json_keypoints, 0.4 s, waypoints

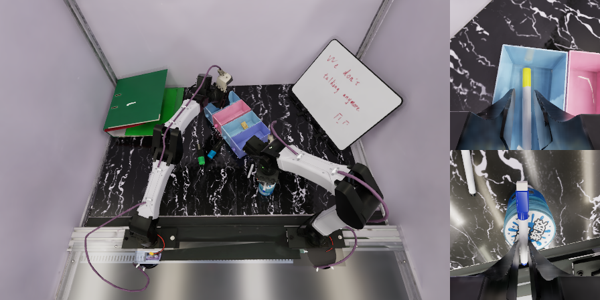R 188 -134 88, 25 -9 -96, -26 -96 2, 9. L 627 17 64, 57 -65 -50, -75 -67 1, 21. Camera -193 -18 955, 52 4 -85, 0 -100 -4
{"right": {"points": [158.1, -123.5, 203.7, 192.1, -120.0, 87.7, 184.5, -147.7, 88.2]}, "left": {"points": [558.8, 95.3, 124.0, 612.1, 3.8, 64.0, 642.5, 30.8, 63.5]}}

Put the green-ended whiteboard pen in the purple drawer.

{"right": {"points": [160.5, -122.5, 241.2, 192.0, -123.4, 125.0, 186.6, -142.6, 125.4]}, "left": {"points": [537.1, 114.6, 187.8, 595.5, 27.2, 126.6, 623.6, 55.8, 125.8]}}
